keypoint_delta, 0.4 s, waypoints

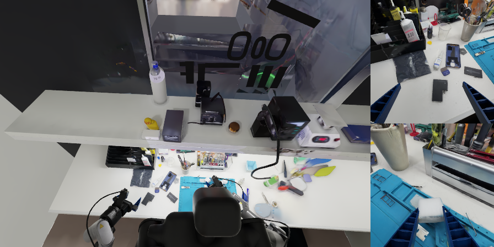R 195 1256 439, -44 56 71, 85 0 53, 37. L -331 1074 278, 31 59 75, 93 -2 -37, 101. Camera 1303, 0 77 64, 100 -1 0

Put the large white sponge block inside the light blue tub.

R508470518610517547594488508
